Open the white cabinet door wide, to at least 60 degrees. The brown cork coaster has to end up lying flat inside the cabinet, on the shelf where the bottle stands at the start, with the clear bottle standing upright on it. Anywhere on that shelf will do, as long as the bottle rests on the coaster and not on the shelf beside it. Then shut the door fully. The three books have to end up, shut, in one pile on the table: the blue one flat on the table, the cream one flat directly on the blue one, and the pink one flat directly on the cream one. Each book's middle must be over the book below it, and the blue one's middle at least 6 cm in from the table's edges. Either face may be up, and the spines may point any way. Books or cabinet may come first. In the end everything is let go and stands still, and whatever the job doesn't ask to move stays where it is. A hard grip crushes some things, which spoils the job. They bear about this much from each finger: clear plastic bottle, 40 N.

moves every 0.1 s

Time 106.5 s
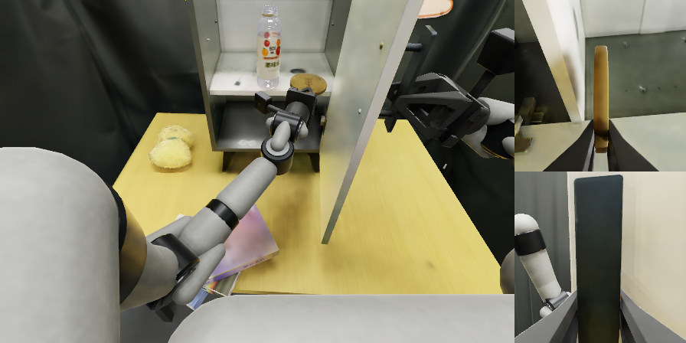C546 R548544331405470493493499600030e622566248 L535581404536496593504400494009e469589291

L505494526492493499492
L500493527491492499492e518475523
L500492527491491499492e517471524
L498492525492490500492
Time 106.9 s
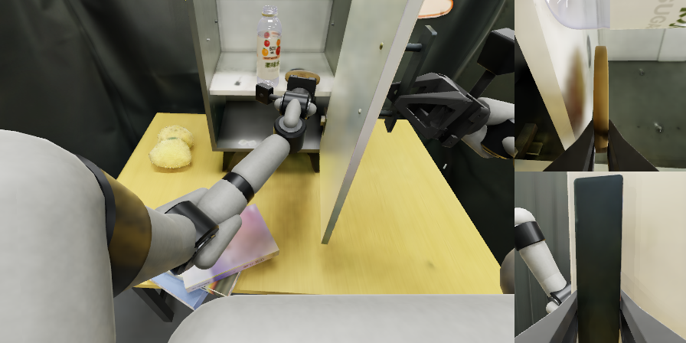C546 R548544331405470493493499600030e622566248 L534581415524508597504400507009e476581299

L499493522492491500492
L498494517493492499492
L498494512495494499492
L502498506497497499492e503482509
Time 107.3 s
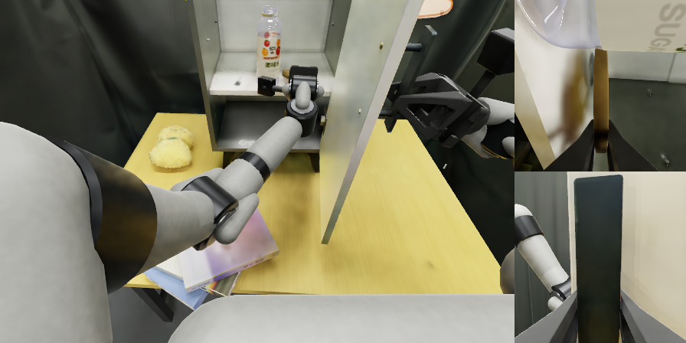C546 R548544331405470493493499600030e622566248 L533580422514517598502401517009e483574304

L501502504e498484507
L501501503500501501492
L498503503
L499503502
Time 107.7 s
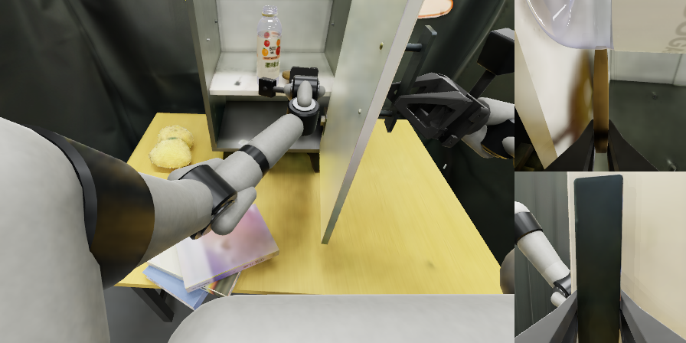C546 R548544331405470493493499600030e622566248 L533582423513518597503402518009e482570306

L501501502499500500492e498490504
L501498501e497490504
L501497501
hold
